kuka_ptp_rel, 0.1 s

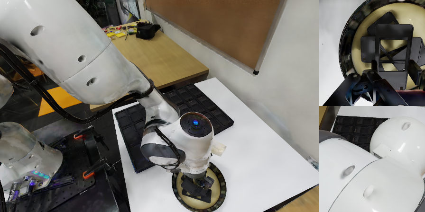R joints -36 38 -1 -118 0 158 124, 467 -356 76, 2 -2 -100, 30 -95 3, 51. Camera 304 -496 696, 31 63 -71, 85 -52 -10

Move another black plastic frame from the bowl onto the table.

PTP_REL {A1 0.24, A2 -0.25, A3 -0.18, A4 0.21, A5 -0.14, A6 -0.66, A7 0.24}
GRIP(35.5)
